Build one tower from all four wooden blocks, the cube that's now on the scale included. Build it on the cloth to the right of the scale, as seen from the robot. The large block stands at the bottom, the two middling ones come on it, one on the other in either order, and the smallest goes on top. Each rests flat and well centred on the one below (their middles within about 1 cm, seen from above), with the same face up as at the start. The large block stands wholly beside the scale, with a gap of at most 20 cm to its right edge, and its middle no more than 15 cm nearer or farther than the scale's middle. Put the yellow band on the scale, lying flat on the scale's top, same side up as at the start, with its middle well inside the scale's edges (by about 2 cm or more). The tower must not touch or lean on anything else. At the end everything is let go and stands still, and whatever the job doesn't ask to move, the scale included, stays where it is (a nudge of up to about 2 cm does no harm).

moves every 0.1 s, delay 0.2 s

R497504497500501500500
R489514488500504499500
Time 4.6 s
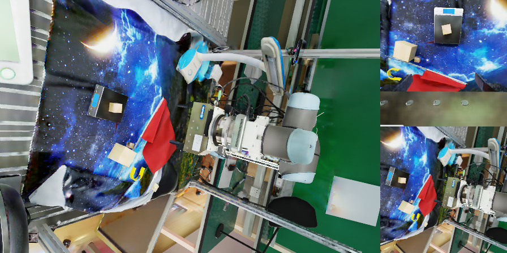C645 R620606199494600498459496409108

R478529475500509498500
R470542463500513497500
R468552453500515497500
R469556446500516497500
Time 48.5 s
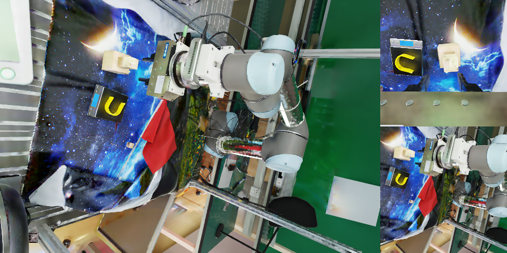C645 R606623240501600499463500407048

R500498500
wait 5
R498503490500501500500
R494514463500503500500
R491529426499505500500
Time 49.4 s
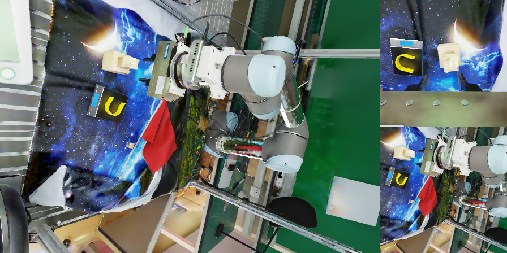C645 R606623240501600500462500407048

R494542395499507500500
R503549377500508500500
R516551374500509500500
R527548384500508500500
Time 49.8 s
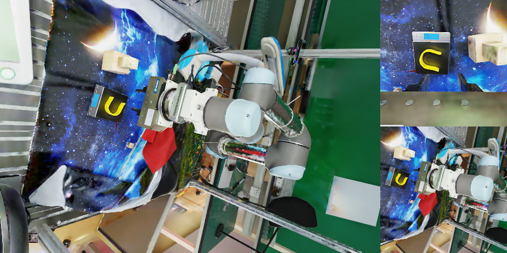C645 R603634212500600499456500410048

R530539408500507500500
R523526441500504500500
R511512475
R503503494
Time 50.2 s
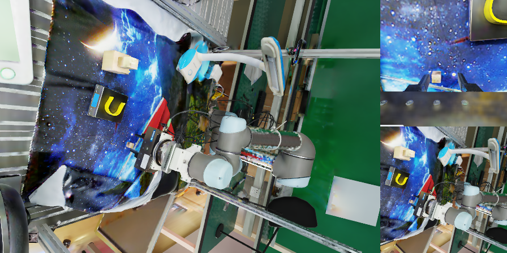C645 R612650172500600500448500415048

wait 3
R500506499
R500511499
R500514500
R501514500
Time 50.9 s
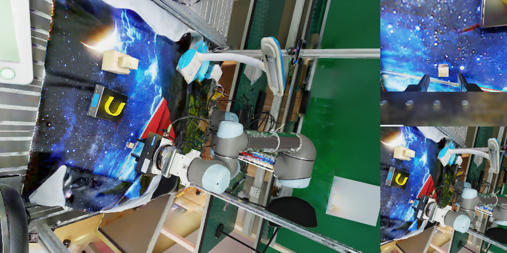C645 R613652168500600500447500415048

R501512500
R501512500
R500509500
R500507500
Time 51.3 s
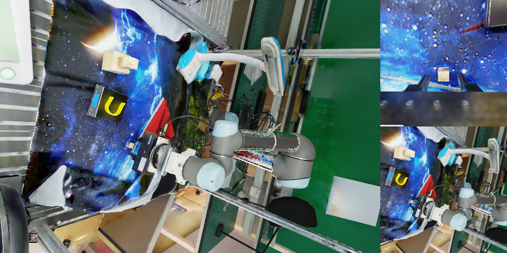C645 R613656168500600500447500415048

R501506500
R501505500500500500475
R501503500500500500475
R500502500500500500487
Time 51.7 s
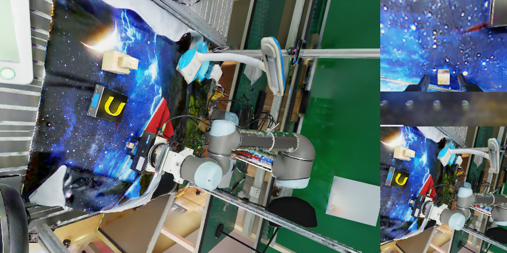C645 R613658168500600500447500415048

hold
hold
hold
hold
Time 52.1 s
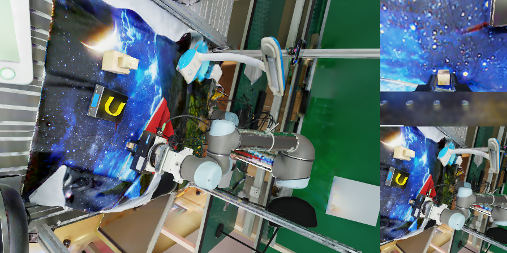C645 R613659168500600500447500415023

R500500500500500500476
R500498500500500500476
R500493500500500500482
R500489500500500500482
R499485503500494500482
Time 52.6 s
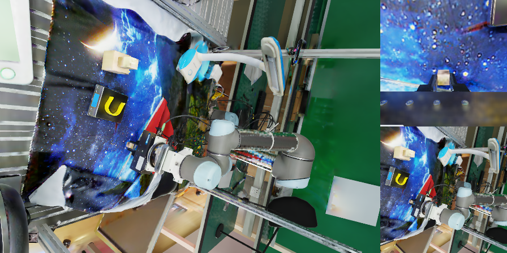C645 R613659168500600500447500415019

R499485507500489500490
R499489506500490500490
R499494503500496501490
R499498500
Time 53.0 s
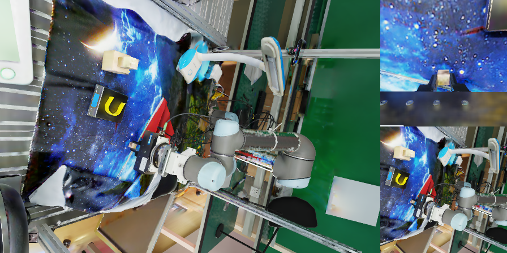C645 R613655169501600499454500411019

R499498500
hold
hold
R496495508
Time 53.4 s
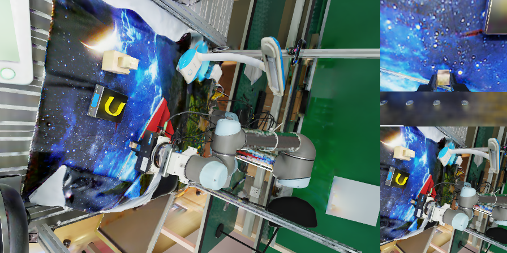C645 R613654170500600499456499410019

R487486529500498500490
R476473559500496500490
R471463587500494500490
R473455607500493500490
R482452618500492500490
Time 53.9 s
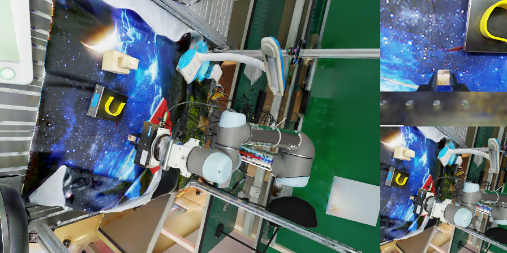C645 R608647184500600499459499409019

R494453618500492499490
R505458607500493499490
R510467586500495500490
R509479555500497500490
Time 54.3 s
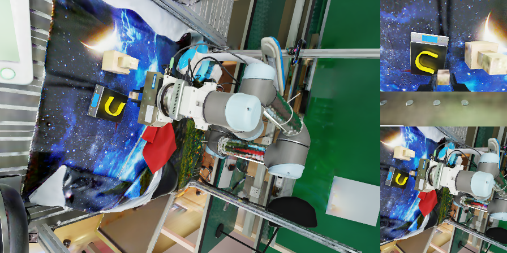C645 R602630226500600500468500405019

R504492524
R501499505
hold
hold
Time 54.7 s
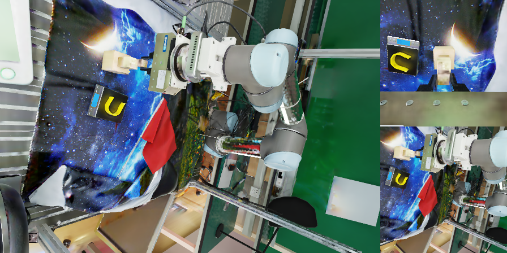C645 R605622244500600500471500404019

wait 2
R500506500
R500511500
R500514500
R500512500
R500511500
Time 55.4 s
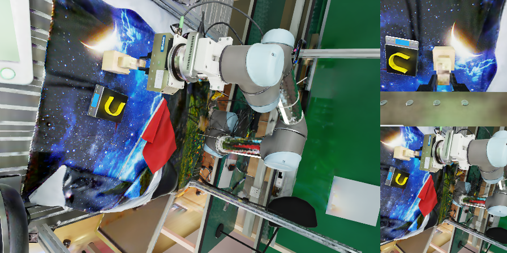C645 R605625244500600500471500404019

R500509500
R500507500
R500504500
R500503500
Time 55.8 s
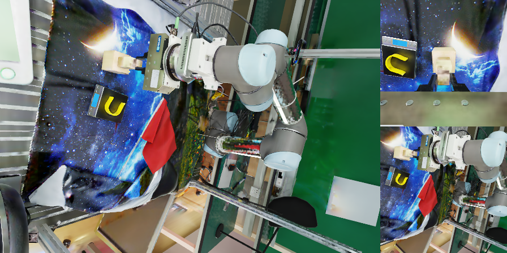C645 R605628244500600500471500404019

R500501500500500500519
R500501500500500500519
R500501500500500500514
hold
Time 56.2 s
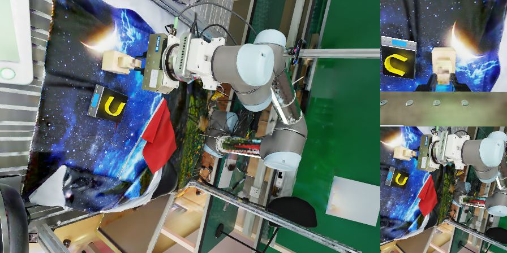C645 R605629244500600500471500404029

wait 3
R500494500
R500488500
R500483500
R500487500
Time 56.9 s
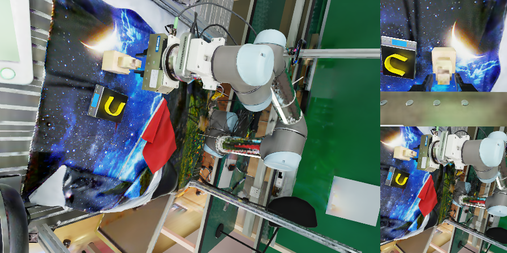C645 R605628244500600500471500404036

R500488500
R500487500
R500489501
R500494501
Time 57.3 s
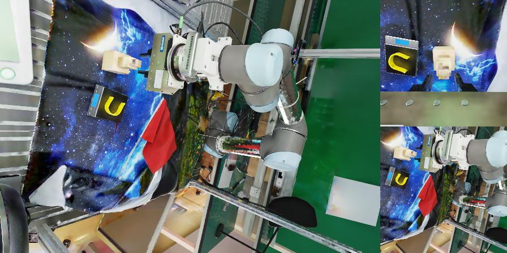C645 R605624244501600499471500404036

hold
hold
hold
hold
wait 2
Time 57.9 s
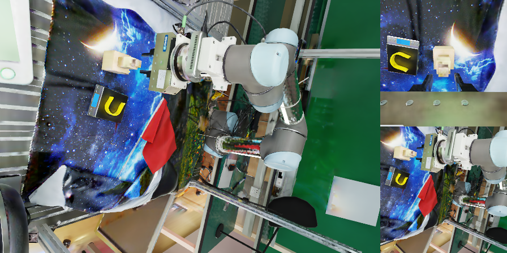C645 R605622245500600500471500404036

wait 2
R500482492
R503448476
R505435468
R504458479
R502489493
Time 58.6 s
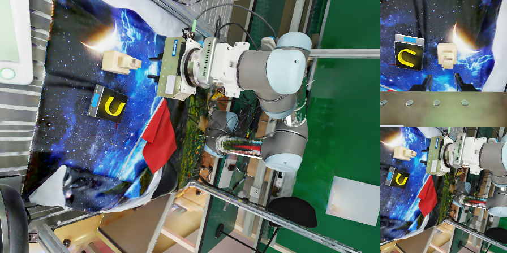C645 R606611240500600500471500404036

hold
hold
hold
hold
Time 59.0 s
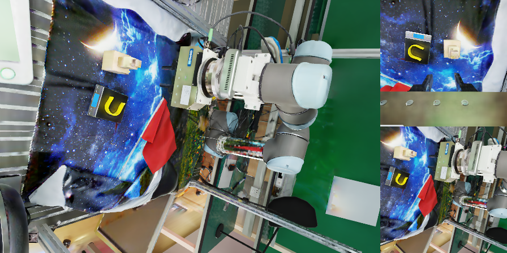C645 R607604236500600500471500404036

hold
hold
hold
hold
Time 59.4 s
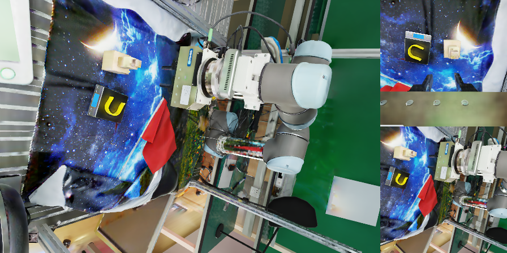C645 R607604236500600500471500404036

hold
hold
hold
hold
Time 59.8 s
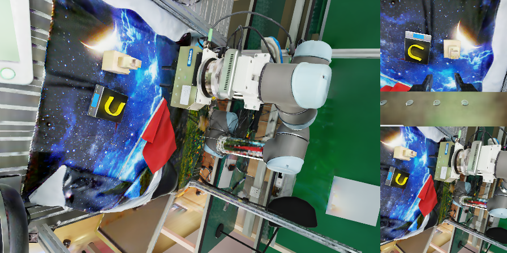C645 R607604236500600500471500404036

hold
hold
hold
hold
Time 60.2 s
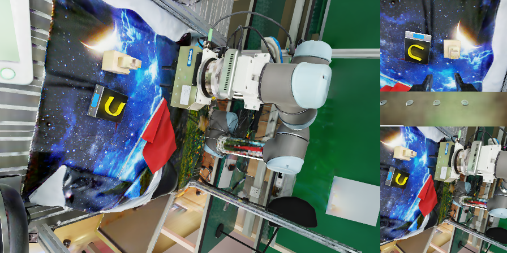C645 R607604236500600500471500404036

done
